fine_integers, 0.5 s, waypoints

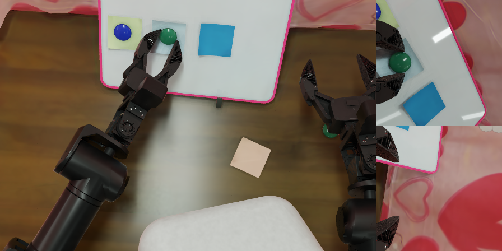R 478 -236 223, 94 14 -30, 16 -99 2, 92. L 523 103 137, 91 -31 -27, -40 -84 -36, 38. Camera 161 35 1122, 17 1 -99, 6 -100 0
47795,-23615,22335,-24657,-2096,-18035,9240,52298,10305,13732,-23263,8663,-18767,3829

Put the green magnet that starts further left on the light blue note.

47795,-23615,22335,-24657,-2096,-18035,9240,52372,10224,13669,-23276,8650,-18792,4868
